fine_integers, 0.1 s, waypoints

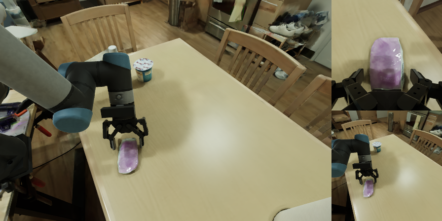R 368 -148 22, -25 -53 -81, -91 42 0, 85. Camera 355 -431 530, 31 55 -78, 87 -50 0
36790,-14757,2242,13940,-21697,4456,8481

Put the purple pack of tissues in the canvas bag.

36777,-14738,2279,13943,-21640,4464,4500
